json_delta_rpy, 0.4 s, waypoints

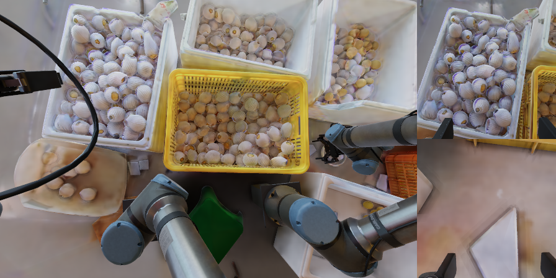R 204 -580 66, -2 40 -92, 100 4 0, 88. L 375 333 721, 47 -1 -88, 1 -100 1, 88. Camera 198 42 1071, 11 -5 -99, -9 -99 4

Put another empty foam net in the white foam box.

{"right": {"position": {"x": -2.7, "y": 12.2, "z": -50.8}, "rotation": {"roll": 0.5, "pitch": -0.1, "yaw": -2.6}}}
